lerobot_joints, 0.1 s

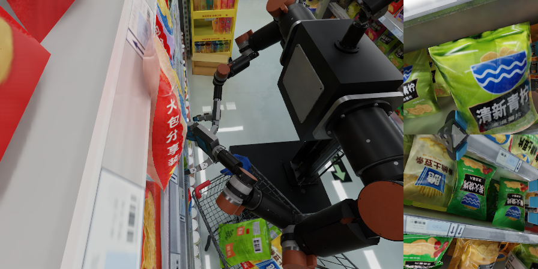R joints 130 -68 -141 -72 -64 -46 10, 456 -186 -380, 99 -10 -9, -13 -93 -33, 138, tips -101 -35 149, -161 -197 129, -134 -217 126, -104 -234 124. L joints -112 -86 -68 100 -52 -57 -58, 534 144 -159, 89 44 -13, 46 -86 22, 115, tips -103 36 147, -142 182 139, -108 190 140, -74 198 139. Camera 484 542 583, -5 -56 -83, -100 9 0
{"right_j1.pos": 130.3, "right_j2.pos": -67.8, "right_j3.pos": -141.2, "right_j4.pos": -71.9, "right_j5.pos": -63.8, "right_j6.pos": -45.8, "right_j7.pos": 10.0, "right_grip.pos": 97, "right_thumb_x.pos": -101.3, "right_thumb_y.pos": -35.4, "right_thumb_z.pos": 149.2, "right_index_x.pos": -161.2, "right_index_y.pos": -197.0, "right_index_z.pos": 129.4, "right_middle_x.pos": -133.6, "right_middle_y.pos": -217.4, "right_middle_z.pos": 125.9, "right_ring_x.pos": -103.7, "right_ring_y.pos": -234.3, "right_ring_z.pos": 124.5, "left_j1.pos": -111.8, "left_j2.pos": -86.5, "left_j3.pos": -67.7, "left_j4.pos": 99.8, "left_j5.pos": -52.0, "left_j6.pos": -56.8, "left_j7.pos": -57.9, "left_grip.pos": 79, "left_thumb_x.pos": -102.6, "left_thumb_y.pos": 36.3, "left_thumb_z.pos": 147.1, "left_index_x.pos": -142.1, "left_index_y.pos": 182.2, "left_index_z.pos": 138.9, "left_middle_x.pos": -107.6, "left_middle_y.pos": 190.2, "left_middle_z.pos": 140.1, "left_ring_x.pos": -74.2, "left_ring_y.pos": 198.4, "left_ring_z.pos": 139.0}

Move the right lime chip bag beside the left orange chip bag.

{"right_j1.pos": 130.3, "right_j2.pos": -67.8, "right_j3.pos": -141.2, "right_j4.pos": -71.9, "right_j5.pos": -63.8, "right_j6.pos": -45.8, "right_j7.pos": 10.0, "right_grip.pos": 99, "right_thumb_x.pos": -101.2, "right_thumb_y.pos": -36.0, "right_thumb_z.pos": 149.0, "right_index_x.pos": -160.7, "right_index_y.pos": -196.3, "right_index_z.pos": 129.9, "right_middle_x.pos": -133.1, "right_middle_y.pos": -216.7, "right_middle_z.pos": 126.4, "right_ring_x.pos": -103.1, "right_ring_y.pos": -233.5, "right_ring_z.pos": 125.0, "left_j1.pos": -111.6, "left_j2.pos": -86.5, "left_j3.pos": -67.5, "left_j4.pos": 99.5, "left_j5.pos": -52.1, "left_j6.pos": -56.4, "left_j7.pos": -57.6, "left_grip.pos": 66, "left_thumb_x.pos": -102.6, "left_thumb_y.pos": 36.9, "left_thumb_z.pos": 147.0, "left_index_x.pos": -142.4, "left_index_y.pos": 182.7, "left_index_z.pos": 138.7, "left_middle_x.pos": -108.1, "left_middle_y.pos": 191.0, "left_middle_z.pos": 139.9, "left_ring_x.pos": -74.6, "left_ring_y.pos": 198.9, "left_ring_z.pos": 139.0}
